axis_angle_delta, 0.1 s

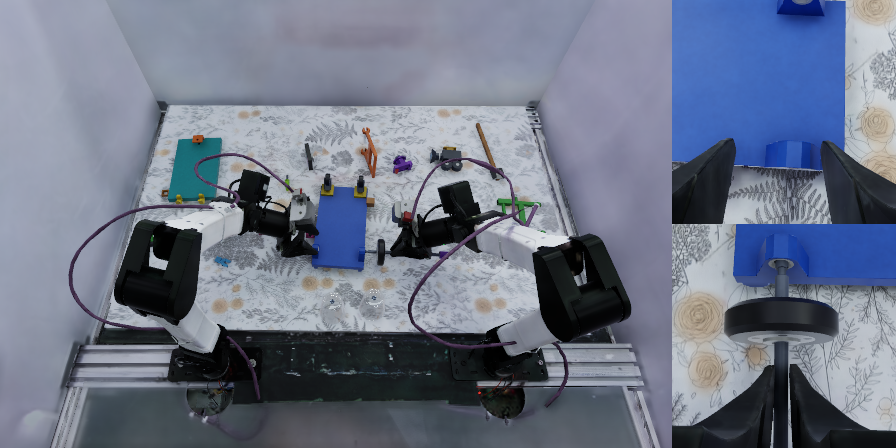R 243 -93 65, 5 86 -50, 100 -6 -1, 8. L 265 93 74, -2 -90 -44, -100 3 -1, 47. Camera -194 36 937, 50 1 -86, 0 -100 -1

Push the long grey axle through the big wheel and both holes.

right position: 0.0 0.0 0.0; gripper: 0.0
left position: -0.9 0.5 0.6; rotation: -0.35 0.53 -0.78 3.1; gripper: 4.8
